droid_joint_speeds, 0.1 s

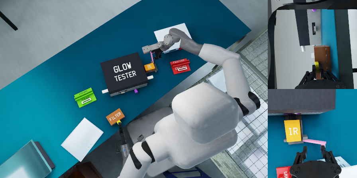R joints 57 33 -70 -72 -2 37 58, 522 -144 114, 20 23 -95, 97 -14 18, 40. L joints 37 36 36 -73 53 13 70, 198 267 43, 98 -19 0, 0 0 -100, 10. Camera 64 237 1263, 24 -12 -96, -43 -90 1

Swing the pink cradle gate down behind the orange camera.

[0.06, 0.01, -0.06, 0.03, -0.12, -0.02, -0.03, 0.52, 0.00, 0.00, 0.00, 0.00, 0.00, 0.00, 0.00, 0.94]
